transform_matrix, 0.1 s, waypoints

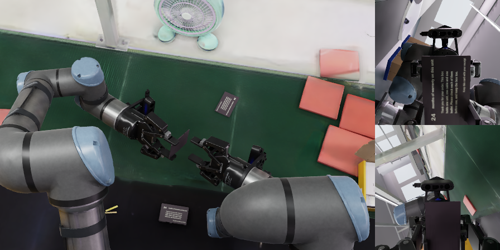R 528 -25 234, 41 89 -18, -45 3 -89, 60. L 513 26 244, -42 -90 11, 42 -8 91, 52. Camera 89 -87 1393, 40 7 -91, 17 -98 0
right matrix: 0.793 -0.449 0.412 0.528 -0.448 0.030 0.894 -0.025 -0.413 -0.893 -0.177 0.234; gripper: 0.060
left matrix: 0.806 0.416 -0.421 0.513 -0.427 -0.083 -0.900 0.026 -0.409 0.906 0.111 0.244; gripper: 0.052

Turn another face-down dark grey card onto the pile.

right matrix: 0.812 -0.466 0.351 0.604 -0.535 -0.352 0.768 -0.064 -0.234 -0.811 -0.535 0.187
left matrix: 0.909 0.030 -0.417 0.497 -0.398 -0.242 -0.885 0.049 -0.127 0.970 -0.208 0.208; gripper: 0.042
